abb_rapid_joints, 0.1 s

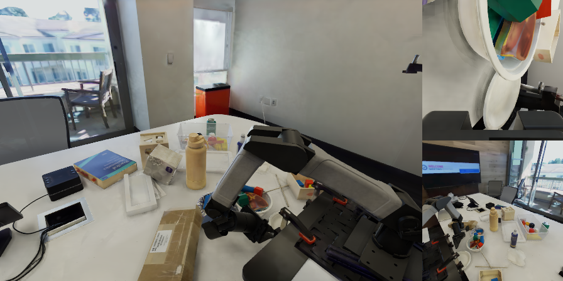R joints 33 157 90 -65 38 56, 246 66 50, -11 -80 -59, -9 -58 81, 15. Camera 45 528 621, 66 -59 -46, -66 -75 3
MoveAbsJ [32.6,156.7,90.0,-65.1,38.4,55.8], vmax, fine, tool0;
g_MoveTo 14.9;

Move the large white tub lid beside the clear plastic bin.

MoveAbsJ [31.6,160.3,90.6,-61.2,39.6,54.7], vmax, fine, tool0;
g_MoveTo 15.2;
